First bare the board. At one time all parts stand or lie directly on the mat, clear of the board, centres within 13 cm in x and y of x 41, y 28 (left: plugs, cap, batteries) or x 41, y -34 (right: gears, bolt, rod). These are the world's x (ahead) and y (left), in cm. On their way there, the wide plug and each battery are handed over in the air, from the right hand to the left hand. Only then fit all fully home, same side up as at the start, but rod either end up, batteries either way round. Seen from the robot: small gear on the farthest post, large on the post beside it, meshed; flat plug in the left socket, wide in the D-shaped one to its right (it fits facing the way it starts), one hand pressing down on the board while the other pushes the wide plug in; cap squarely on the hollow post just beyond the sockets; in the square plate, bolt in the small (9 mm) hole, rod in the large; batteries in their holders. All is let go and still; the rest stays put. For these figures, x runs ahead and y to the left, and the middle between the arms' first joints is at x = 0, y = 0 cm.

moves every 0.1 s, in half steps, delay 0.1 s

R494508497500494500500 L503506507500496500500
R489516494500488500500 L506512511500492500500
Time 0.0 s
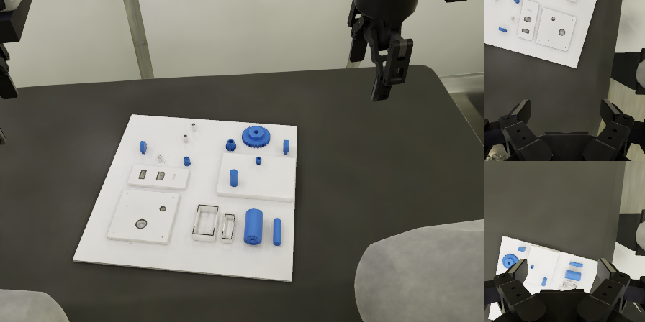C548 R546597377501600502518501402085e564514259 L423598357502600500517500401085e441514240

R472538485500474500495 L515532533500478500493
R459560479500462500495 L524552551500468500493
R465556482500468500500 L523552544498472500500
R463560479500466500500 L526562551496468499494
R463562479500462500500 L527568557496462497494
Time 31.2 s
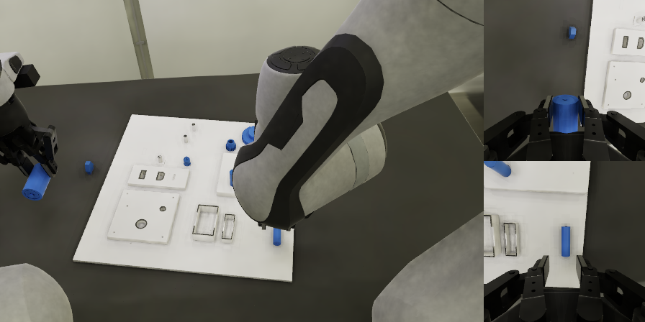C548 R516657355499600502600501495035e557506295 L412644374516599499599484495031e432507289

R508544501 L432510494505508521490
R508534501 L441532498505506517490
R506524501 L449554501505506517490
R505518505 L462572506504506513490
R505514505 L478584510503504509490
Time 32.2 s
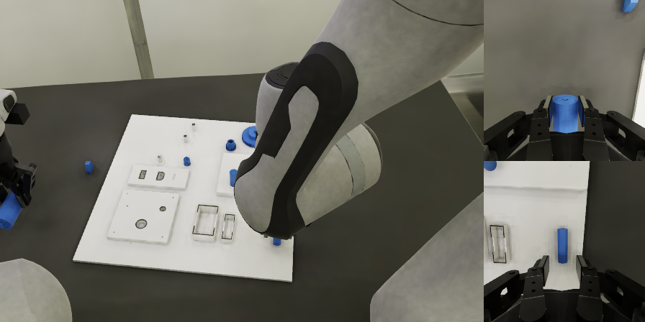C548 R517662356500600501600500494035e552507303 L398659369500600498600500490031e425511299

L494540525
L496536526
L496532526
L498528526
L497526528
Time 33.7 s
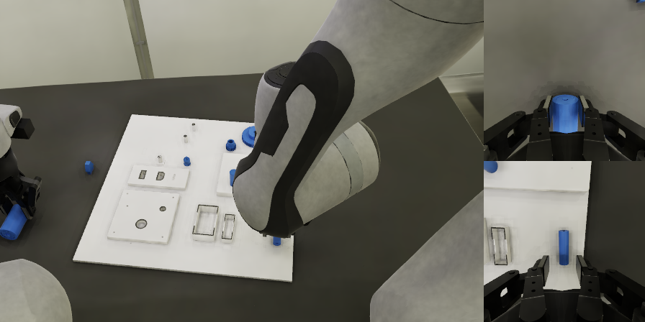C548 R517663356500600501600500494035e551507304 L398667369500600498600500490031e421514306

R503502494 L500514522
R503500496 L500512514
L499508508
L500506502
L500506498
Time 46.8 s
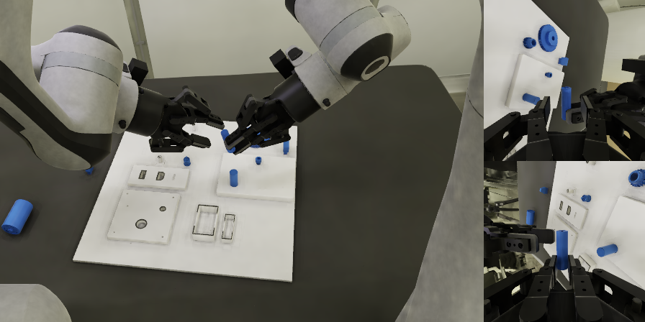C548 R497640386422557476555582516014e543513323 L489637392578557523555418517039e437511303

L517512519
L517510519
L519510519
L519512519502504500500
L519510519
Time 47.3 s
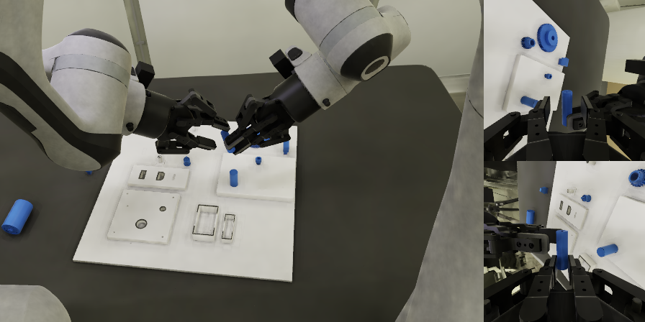C548 R497640386422557476555582517014e543513323 L491639393579557523555418517039e437512306

L513508518
L509506516
L506504513
L504502513
L504500513
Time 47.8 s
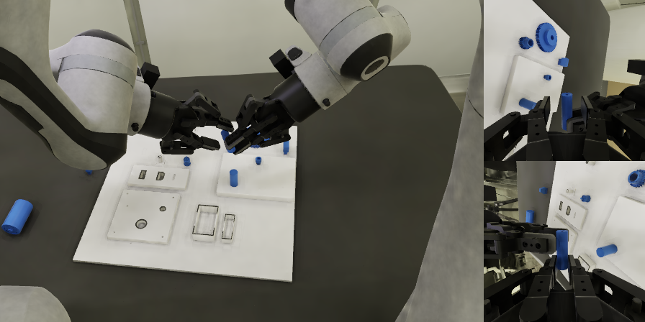C548 R497640387422558476555582517014e543513323 L492640394579557522555418516039e437513308

L504500513
L504500511
L503502507
hold
hold
hold
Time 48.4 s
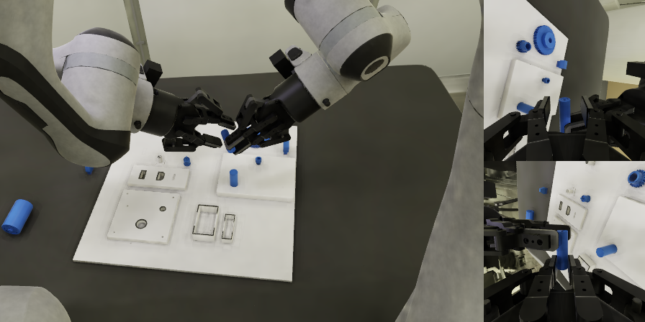C548 R497640387422558476555582517014e543513323 L493641395579557523555418515039e437514309

hold
hold
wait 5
L500498498500500500461
L500498498500500500461
L500498498500500500466
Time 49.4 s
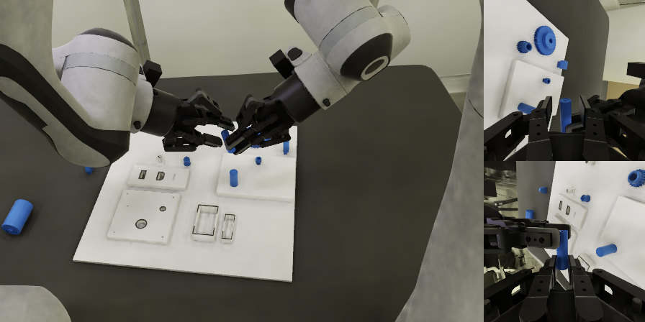C548 R497640386422558476555582517014e543513323 L493641395579557523555418515030e436514309

L498498498500500500476
L498498498500500500485
L498498498500500500487
L498498498500500500487
L498498498500500500487
R500500500500500502519
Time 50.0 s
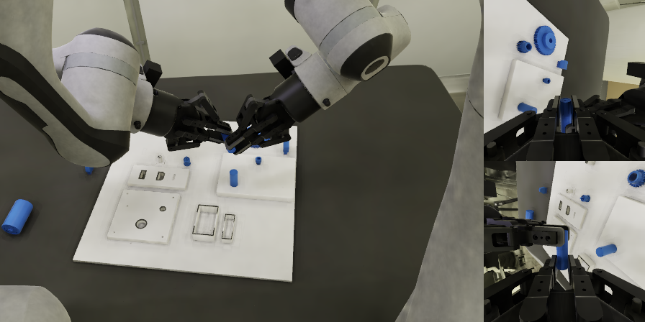C548 R497640387422558476555582517014e543513323 L493641395579557523555418515014e436514309

R500500500500500502519
R500500500500500502519
R500500500500500502510
R513490504
R529478509
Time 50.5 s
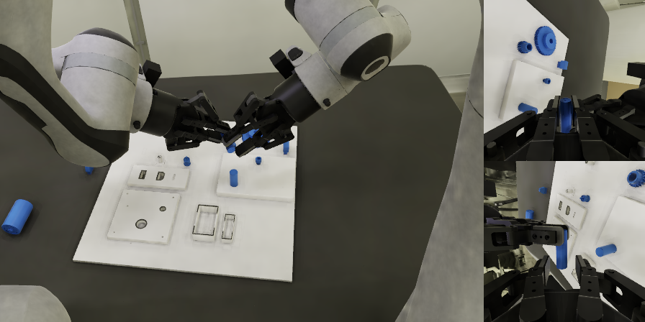C548 R497640387422558476555581517033e544513323 L493641395579557523555418515014e436514309

R550462517502502500500
R565446523502502500500
R552452519
R541466523508510491500 L493500495500500502490
R532484526514516480500 L483502493499502506490
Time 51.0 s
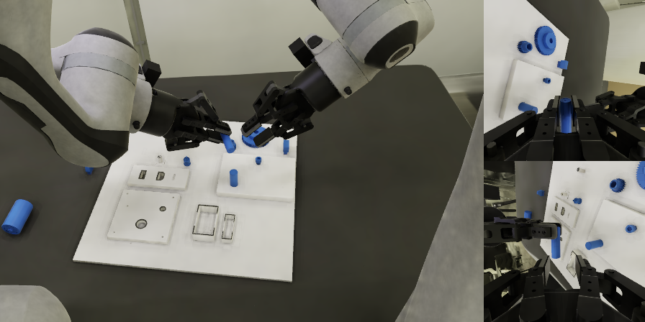C548 R506636390423560478557580518033e549511320 L493641395579557523555418515014e436513308

R526500525520520469500 L456504486497506516490
R519506519524522468500 L428506480496508526490
R507502509518516477500 L434504485496504524490
R505502505516516478500 L426502481496504526490
R509506508516516478500 L421502476497506530490
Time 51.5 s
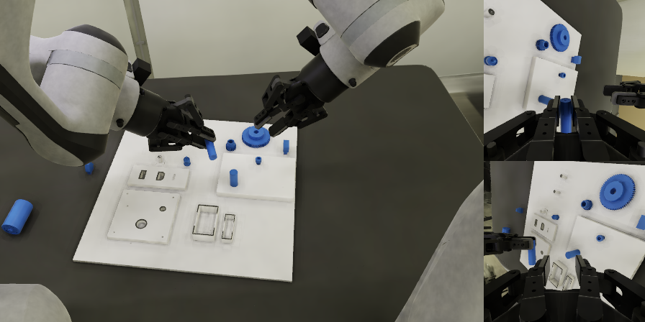C548 R512637395433574494572566519033e557508313 L484642392573566518564424512014e436512305

R512508512516516476500 L417504474497506532490
R512508512517516474500 L409504474496506534490
R514510515517518472500 L405504472496506534490
R512510514517518474500 L409504472496506534490
R512510514519518475500 L407504472496506534490
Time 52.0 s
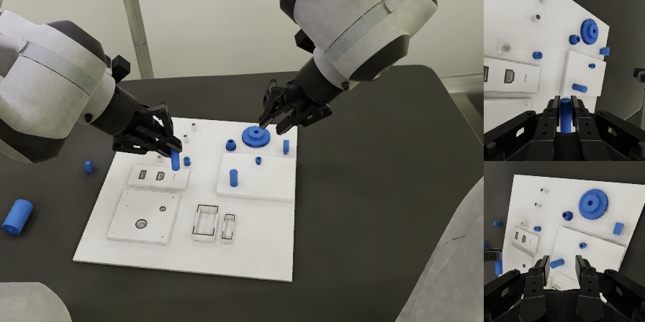C548 R515639398446584509584552517033e561507309 L468643387560579511579439508014e436510298

R514510515519518473500 L407504472496506534490
R514510515519518475500 L411504475498506534490
R511512516517518474500 L409504474498506534490
R513514516517518474500 L407504474498508534490
R515516519517518474500 L411504477498506534490
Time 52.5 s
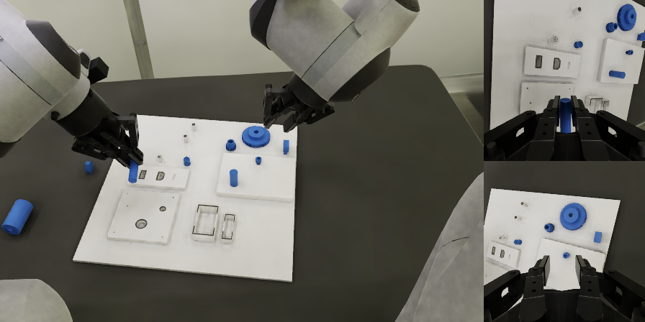C548 R518640401462589524592536513033e559507308 L451644381542591505591458502014e436508292

R517520519517520472500 L409504476498506534490
R517524521517522470500 L409504476500506535490
R517526521517520470500 L413504477501506533490
R517532521518520468500 L411508477500508535490
R518538523518520467500 L409512476500508535490
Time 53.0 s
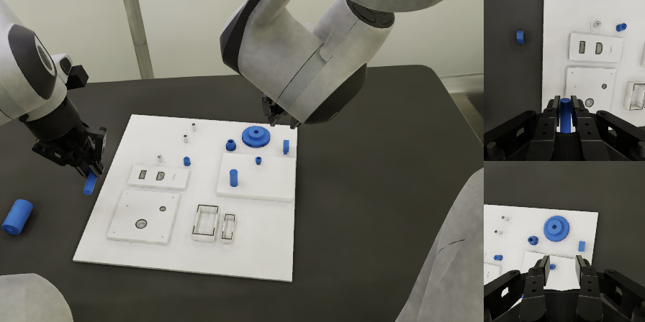C548 R521641404478590538598521506033e552508310 L434646375521598501598479495014e436507288

R515538529518518468500 L414514479501506533490
R515562531515516470500 L427534486502504527490
R517586531515518474500 L439554490502504523490
R516598523509514481500e429556606 L462568498502502514490
R513606508504510489500 L481578503501500506490
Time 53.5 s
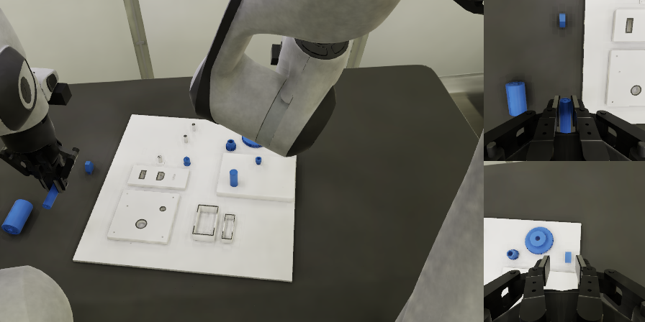C548 R523647408498587549600504498033e540512317 L419650370502600499599498489014e435507288

R508580501499508494500 L496582511
R503548505 L499578516
R497524508 L501564518
R494510513 L499554518502494498490
R494506513 L499546520502494498490
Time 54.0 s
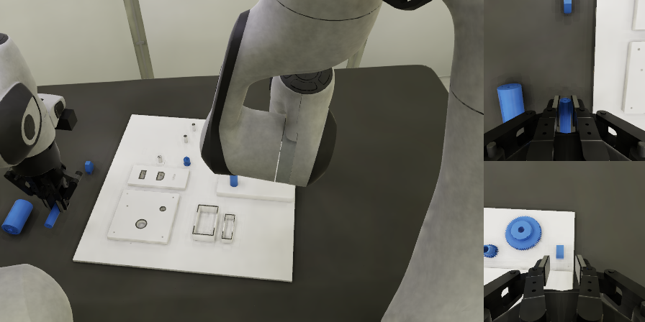C548 R525657407503587549600499495033e534517327 L418661368499600499599500487014e430510298

R496508510 L498540522
R499510508 L498538524
R499510504 L500532524
R500510502 L500528524
R500506502 L502526525
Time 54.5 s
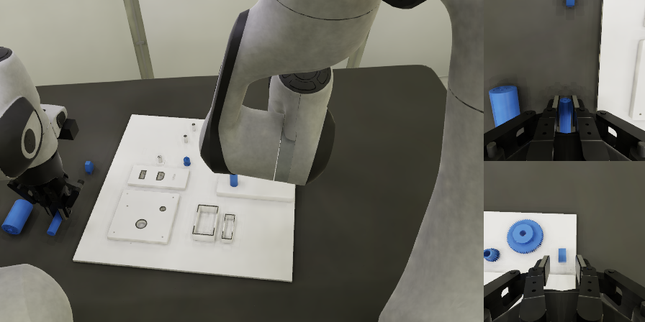C548 R524658408503587550600500494033e534518328 L417666368500600499599500488014e427511303

L502524525
L502524525
L502524523
L502526523
L502522523
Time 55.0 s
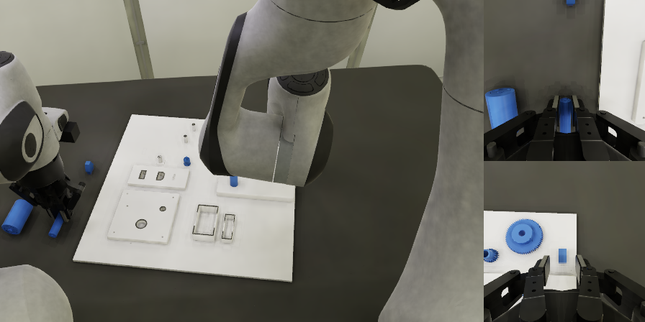C548 R524659408503587550600500494033e533519329 L417667368500600499599500488014e426512304

L500520522
L500516522
L500516522
L500514522
L500514522
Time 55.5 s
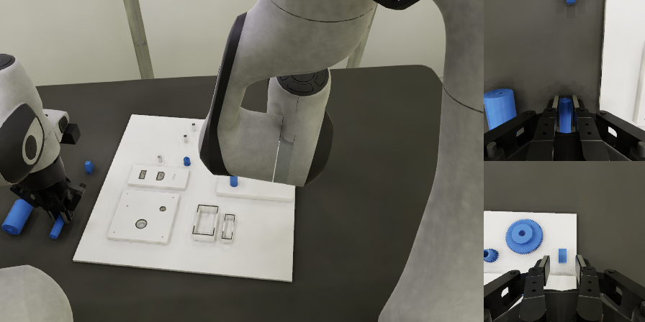C548 R524659408503587550600500494033e533519329 L417668368500600499599500488014e426513306

L501514520
L502512514
L501508508
L502504502
hold
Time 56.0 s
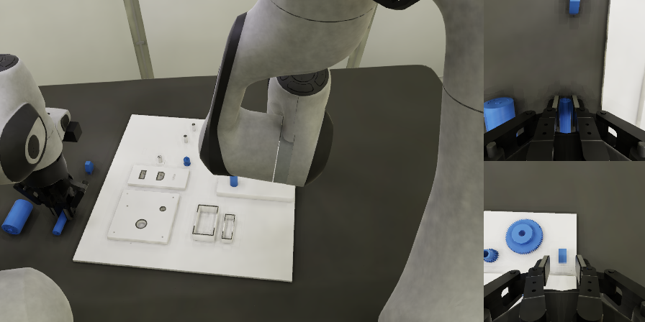C548 R524659408503587550600500494033e533519329 L417670371500600500599500490014e425514308

hold
hold
hold
hold
hold
R503500496
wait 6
R498510502 L500500498
R497520504 L500498498
R497530504 L500498498500500500514
